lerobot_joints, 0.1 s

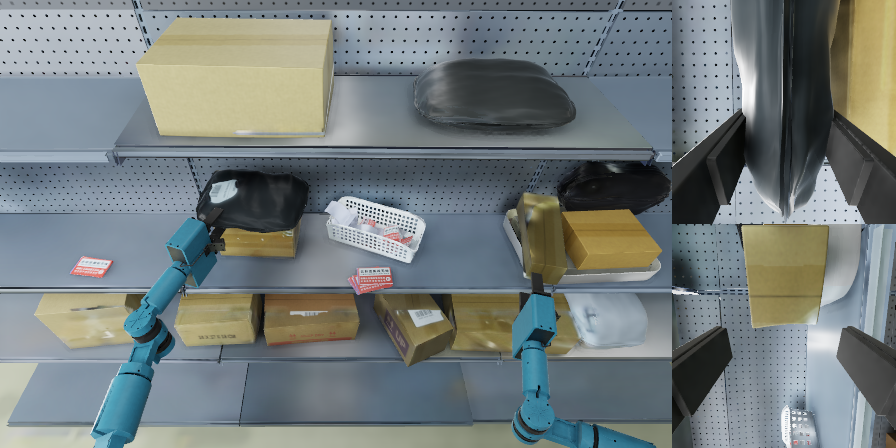R joints 135 -108 9 57 -49 -83 6, 624 -39 79, 99 -16 0, 0 0 -100, 72. L joints -94 -36 92 -78 24 -21 14, 664 719 174, 98 -22 0, 1 1 -100, 44. Torso joints 385. Base. Camera 18 353 873, 69 8 -72, 12 -99 0
{"right_j1.pos": 135.3, "right_j2.pos": -108.4, "right_j3.pos": 8.5, "right_j4.pos": 56.5, "right_j5.pos": -48.5, "right_j6.pos": -83.2, "right_j7.pos": 5.7, "right_grip.pos": 100, "left_j1.pos": -93.6, "left_j2.pos": -36.2, "left_j3.pos": 91.6, "left_j4.pos": -78.3, "left_j5.pos": 23.6, "left_j6.pos": -21.5, "left_j7.pos": 13.9, "left_grip.pos": 61, "t1.pos": 385.0, "forward.pos": 0.0, "left.pos": 0.0, "turn_left.pos": 0.0}

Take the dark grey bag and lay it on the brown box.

{"right_j1.pos": 135.5, "right_j2.pos": -108.3, "right_j3.pos": 8.1, "right_j4.pos": 56.5, "right_j5.pos": -48.1, "right_j6.pos": -83.5, "right_j7.pos": 6.0, "right_grip.pos": 100, "left_j1.pos": -93.8, "left_j2.pos": -37.9, "left_j3.pos": 91.5, "left_j4.pos": -76.9, "left_j5.pos": 24.0, "left_j6.pos": -22.7, "left_j7.pos": 15.4, "left_grip.pos": 0, "t1.pos": 385.0, "forward.pos": 0.0, "left.pos": 0.0, "turn_left.pos": 0.0}
